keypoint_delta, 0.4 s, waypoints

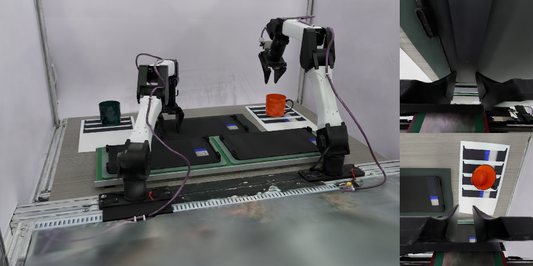R 296 376 1523, -13 86 50, 97 0 24, 37. L -117 541 1371, -2 100 2, 97 1 25, 49. Camera 565, 0 38 93, 100 0 0

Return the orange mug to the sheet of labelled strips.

R496502498496499501505500502 L499500500490500497510500502
